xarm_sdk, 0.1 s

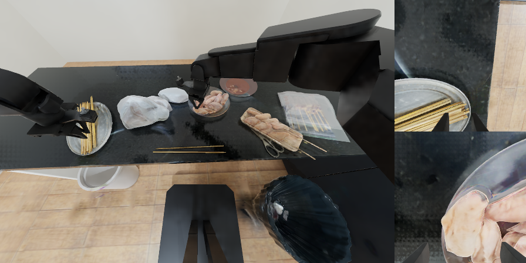R 606 19 80, -9 4 -100, 94 -32 -10, 55. L 390 397 161, -2 0 -100, -100 -5 2, 17. Base. Camera 218 25 478, 50 0 -87, 0 -100 0
right.set_servo_cartesian([605.7, 19.0, 80.1, -174.3, -0.4, 70.9])
right.set_gripper_position(464)
left.set_servo_cartesian([390.1, 396.6, 160.9, 179.1, 0.0, -87.4])
left.set_gripper_position(143)
base.move(0.0, 0.0, 0.0)

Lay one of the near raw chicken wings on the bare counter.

right.set_servo_cartesian([605.0, 19.3, 76.2, -174.3, -0.4, 70.9])
right.set_gripper_position(466)
left.set_servo_cartesian([390.2, 396.7, 160.8, 179.1, 0.0, -87.3])
left.set_gripper_position(157)
